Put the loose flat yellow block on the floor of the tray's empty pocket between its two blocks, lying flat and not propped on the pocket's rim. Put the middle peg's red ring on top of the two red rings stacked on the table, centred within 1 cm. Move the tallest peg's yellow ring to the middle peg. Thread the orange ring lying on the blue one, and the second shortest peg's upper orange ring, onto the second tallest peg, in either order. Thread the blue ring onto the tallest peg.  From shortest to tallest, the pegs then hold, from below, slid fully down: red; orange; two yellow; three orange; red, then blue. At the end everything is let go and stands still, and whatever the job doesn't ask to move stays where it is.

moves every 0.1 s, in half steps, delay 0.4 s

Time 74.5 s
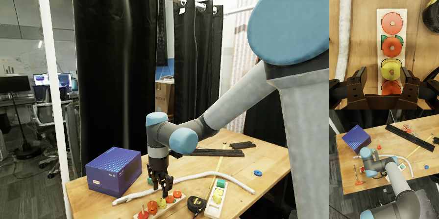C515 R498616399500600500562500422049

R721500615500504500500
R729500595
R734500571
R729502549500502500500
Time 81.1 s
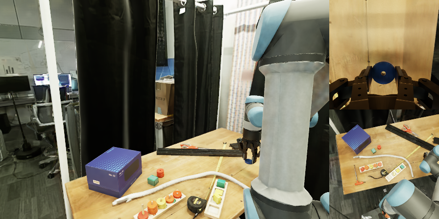C515 R599612444500600500558500419033

R251498410500496500490
R257498385
R270498363
R291500346500498500490
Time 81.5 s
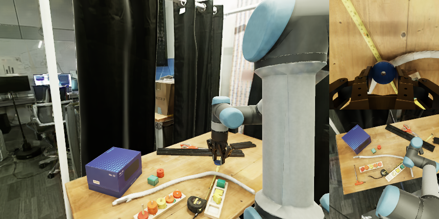C515 R559611440500600500560500420033

R317500338
R345500339500496500490
R375498350
R404500369
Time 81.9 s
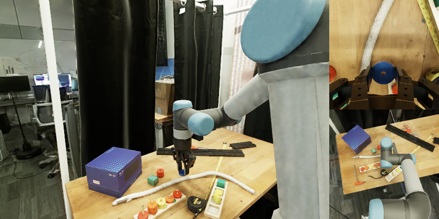C515 R515611419500600500561500420033

R433500398
R460502435
R483502471
R496502492
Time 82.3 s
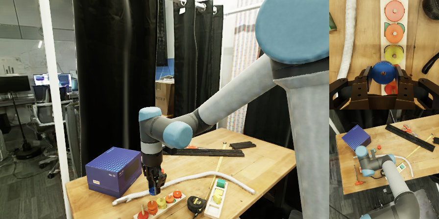C515 R488610391500600500562500422033

R498502498
hold
hold
hold
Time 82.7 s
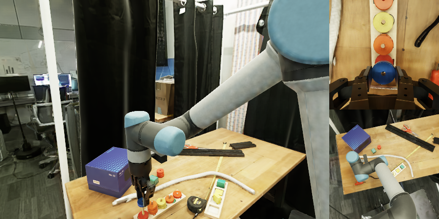C515 R481610380500600500562500422033

hold
R500506498
R500512498
R500512498
R500510498
R500506498
R500506498
R500504498
R500504498
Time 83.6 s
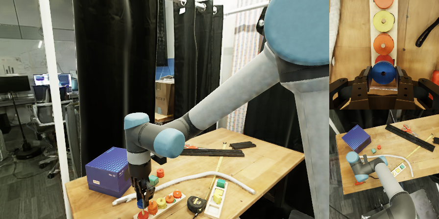C515 R481611380500600500562500422033

R500504498
R500504498
R500504498
R500504498
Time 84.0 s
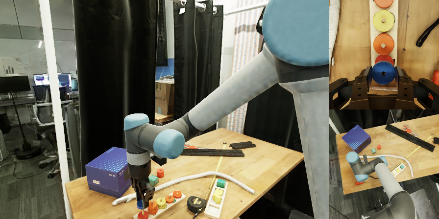C515 R481612380500600500562500422033

R500504498
R500504498
R500504500
R500506500
R500506500
R500506500
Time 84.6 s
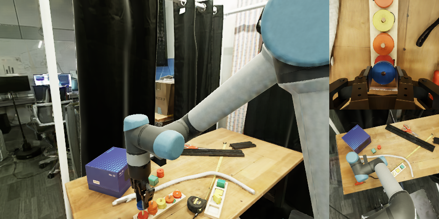C515 R481613379500600500562500422033

R500510500
R500516500
R502520500
R500522500
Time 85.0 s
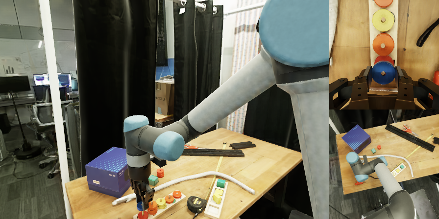C515 R481613379500600500562500422033

R500522500
R500524502
R502514500
R502514500
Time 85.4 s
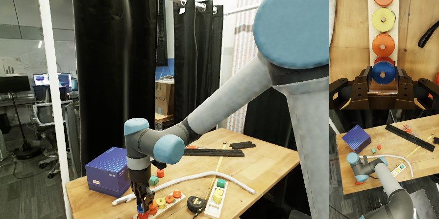C515 R481616379500600500562500422033

R500514502
R500514502
R500510502
R502504502
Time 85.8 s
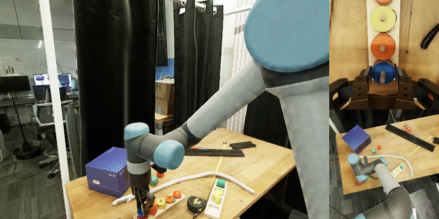C515 R481620379500600500562500422033

hold
R502500500500498500516
R502500500500500500516
R502500502500500500516
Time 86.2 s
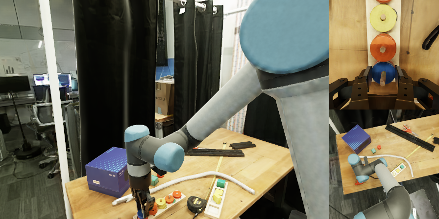C515 R480622379500600500562500422033

R500498502500500500510
R500492502
R500484500
R498476502
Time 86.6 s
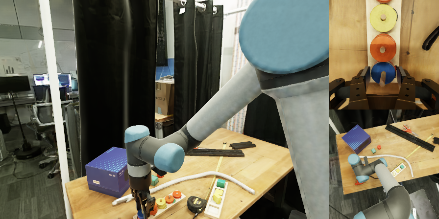C515 R481622379500600500562500422044

R498474502
R496474504
R498474502
R496472504
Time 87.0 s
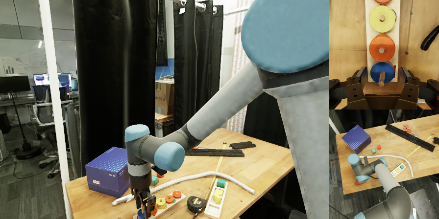C515 R481621379501600500563500422049

R498472502
R496476504
R496476504500500502536
R496474504500500502536
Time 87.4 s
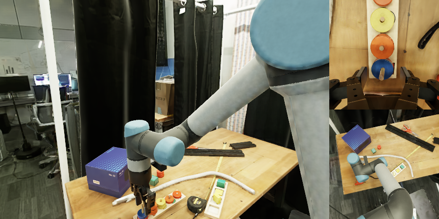C515 R481617379501600500563499422049

R496472504500500502534
R498472504500500500521
R496472504502500500507
R498472502
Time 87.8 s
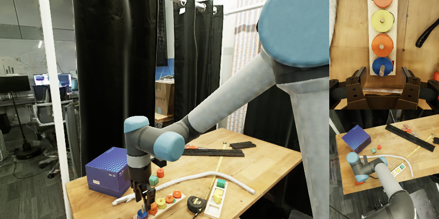C515 R481613379500600500563499422058

R496476502
R498484502
R496490504
R496494502
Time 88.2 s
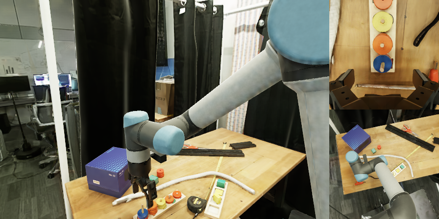C515 R481609379501600500563499422085

R496494502
R498496502
R498496502
R498496500
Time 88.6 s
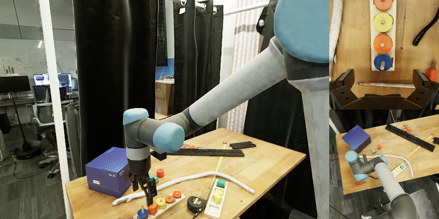C515 R481607379501600500563500422085

hold
hold
hold
hold
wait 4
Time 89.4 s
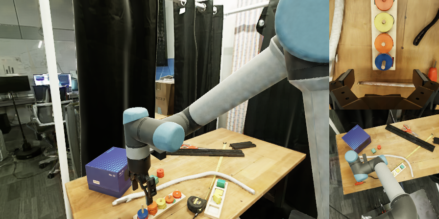C515 R481607379500600500563500422085

hold
hold
hold
hold
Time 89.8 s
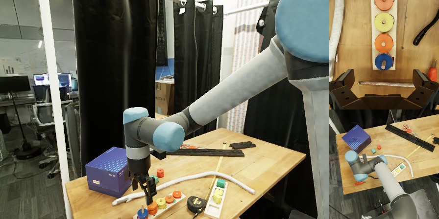C515 R481607379500600500563500422085

hold
hold
hold
hold
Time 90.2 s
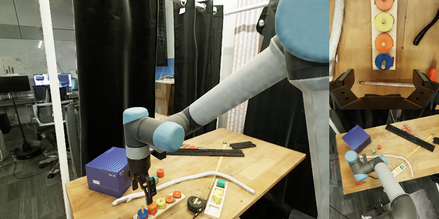C515 R481607379500600500563500422085

done
